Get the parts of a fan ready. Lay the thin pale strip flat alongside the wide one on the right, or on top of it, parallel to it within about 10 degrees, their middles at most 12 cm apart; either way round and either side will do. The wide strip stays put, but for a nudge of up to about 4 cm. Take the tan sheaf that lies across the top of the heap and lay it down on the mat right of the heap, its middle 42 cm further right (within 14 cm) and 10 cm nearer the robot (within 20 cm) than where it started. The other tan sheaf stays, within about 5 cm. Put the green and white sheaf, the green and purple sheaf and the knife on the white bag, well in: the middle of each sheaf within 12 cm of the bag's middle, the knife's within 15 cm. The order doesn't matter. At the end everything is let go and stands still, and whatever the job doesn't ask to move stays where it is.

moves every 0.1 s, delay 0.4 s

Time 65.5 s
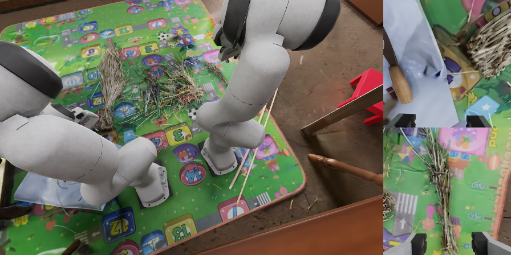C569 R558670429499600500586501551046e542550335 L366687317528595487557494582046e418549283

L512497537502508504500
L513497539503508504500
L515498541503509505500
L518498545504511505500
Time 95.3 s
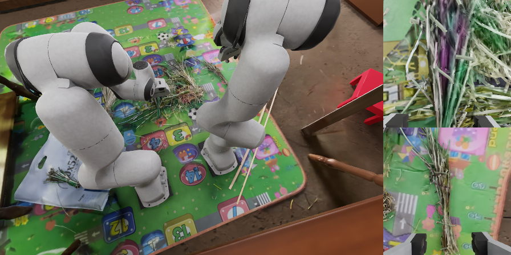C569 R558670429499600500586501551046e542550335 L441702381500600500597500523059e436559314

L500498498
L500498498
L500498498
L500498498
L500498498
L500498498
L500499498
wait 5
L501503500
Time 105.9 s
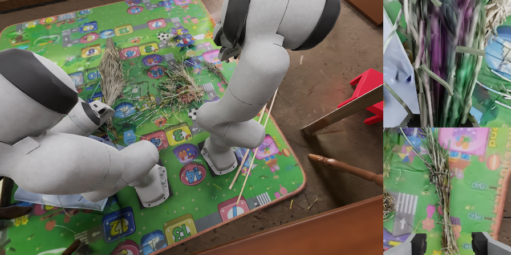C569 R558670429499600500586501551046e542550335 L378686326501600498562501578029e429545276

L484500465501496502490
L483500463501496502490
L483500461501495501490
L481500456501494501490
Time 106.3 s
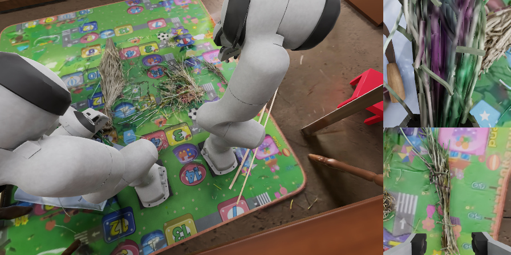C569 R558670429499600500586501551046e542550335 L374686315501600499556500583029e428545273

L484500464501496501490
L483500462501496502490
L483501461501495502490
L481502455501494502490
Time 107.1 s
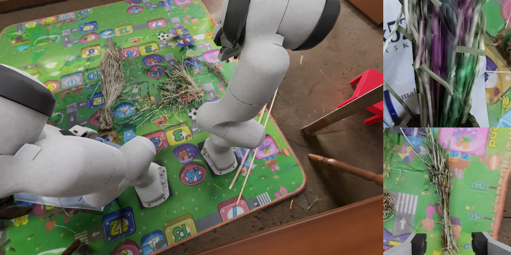C569 R558670429499600500586501551046e542550335 L366687293501600499545500590029e427545267

L486528471498497501490
L486531477
L486532482497500500490
L486528487496501500490
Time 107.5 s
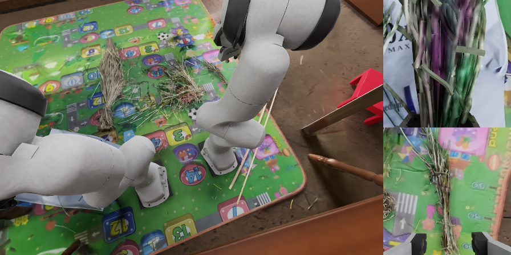C569 R558670429499600500586501551046e542550335 L363689284501600502539498592029e425546266

L486526489497502500490
L486522491
L487520492
L488518493
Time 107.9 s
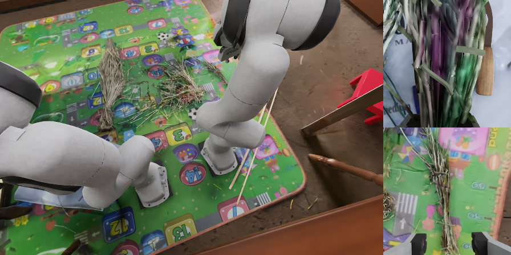C569 R558670429499600500586501551046e542550335 L362695278500600502535498594029e417548273

L488517494
L489516495
L489516496499500500490
L490514497
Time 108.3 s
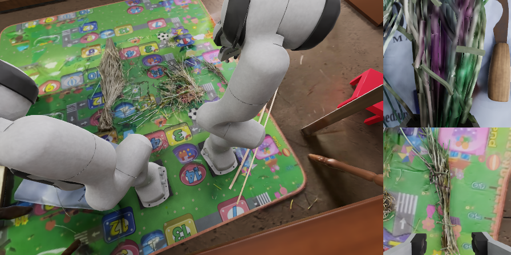C569 R558670429499600500586501551046e542550335 L361700276500600501536499593029e410551278

L490511497
L491509498
L491508498
L491508498
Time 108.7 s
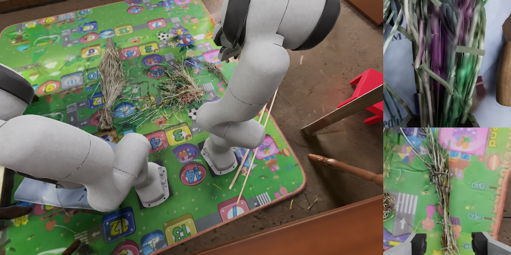C569 R558670429499600500586501551046e542550335 L361703275501600500536499593029e406553278

L492508497500501501529
L493507497500501501529
L495506498499501500528e491506505
L497503499500500500508e496503506
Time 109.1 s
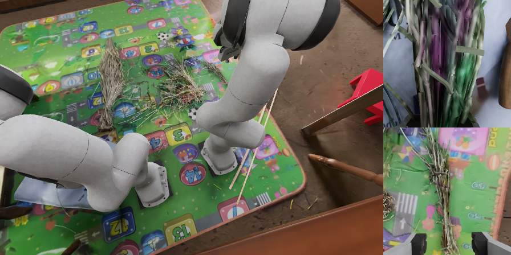C569 R558670429499600500586501551046e542550335 L360704275501600500536500593029e404553279

L498500501
L500498502
L501498502
L502497502
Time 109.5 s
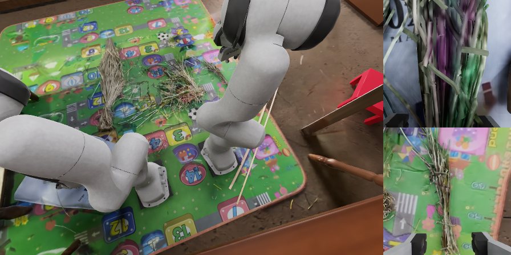C569 R558670429499600500586501551046e542550335 L358706274500600500536500593059e402555279

L502498501
L501498501
L501498500
L501498500
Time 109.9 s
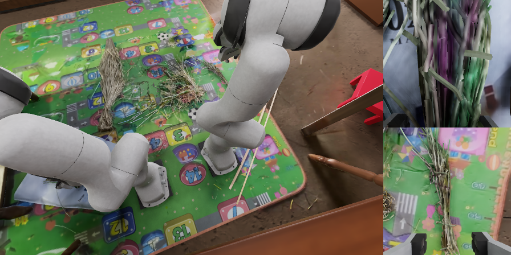C569 R558670429499600500586501551046e542550335 L358706274500600500536500593056e401556280

L501498500
L501498501
L501498501
L501498501
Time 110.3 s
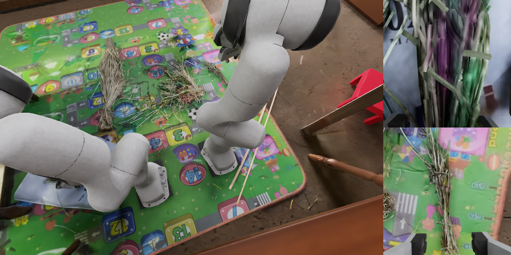C569 R558670429499600500586501551046e542550335 L358706274500600500536501593056e401556280

L501498501
hold
hold
L502500499
L502500499
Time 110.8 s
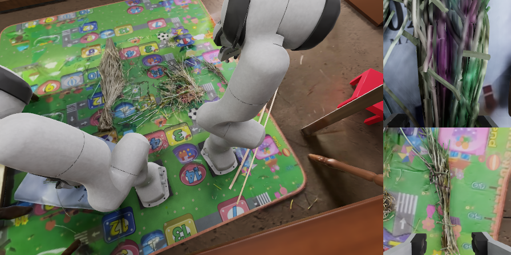C569 R558670429499600500586501551046e542550335 L358706275500600500536500593056e401555280

L502500499
hold
hold
hold
L500484500
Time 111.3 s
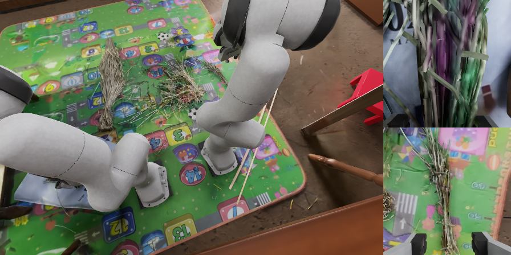C569 R558670429499600500586501551046e542550335 L358705275500600500536500593056e402555280

L500469500
L500448502
L502432506
L506421507502498500500e604473403
L508412505502497500500e616483395
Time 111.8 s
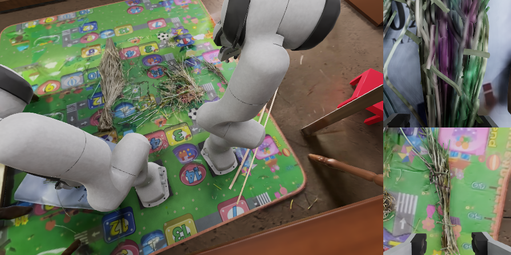C569 R558670429499600500586501551046e542550335 L358704274500600500537500593056e404554279

L507425501502496501500e600490410
L505429497501496503500e593499423
L504439494501495504500
L503460495501496504500
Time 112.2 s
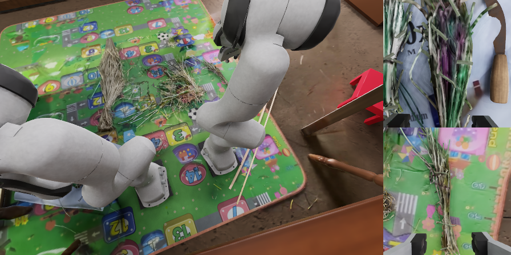C569 R558670429499600500586501551046e542550335 L357692275502600499539500592056e419548270

L503479496500496503500
L502492496498497502500
L500498495497497501500
L499500493496497501500
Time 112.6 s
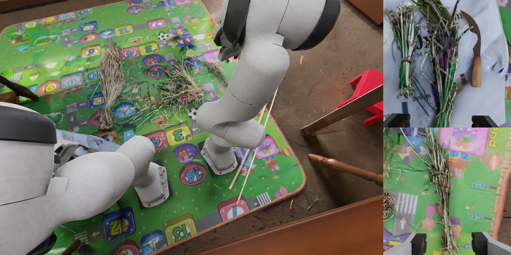C569 R558670429499600500586501551046e542550335 L358673276502600501539498592056e440546250

L497499493496497501500
L497499494497498501500
L498500495
L498500497
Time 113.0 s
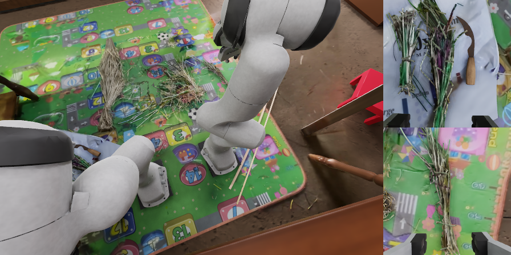C569 R558670429499600500586501551046e542550335 L359669276501600503538496592056e447547246

L498500498
hold
hold
hold
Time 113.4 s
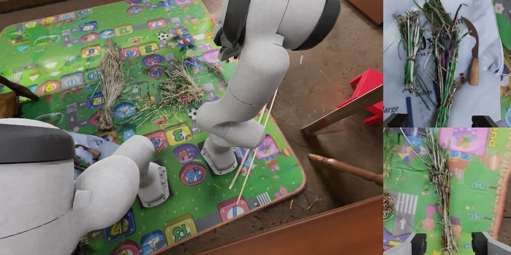C569 R558670429499600500586501551046e542550335 L358669275500600501536499593056e447547246

hold
hold
hold
hold
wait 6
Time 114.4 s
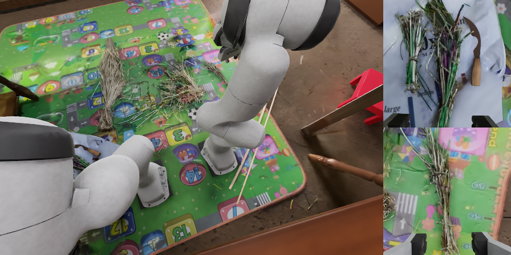C569 R558670429499600500586501551046e542550335 L358669274500600500536500593056e447547247

done
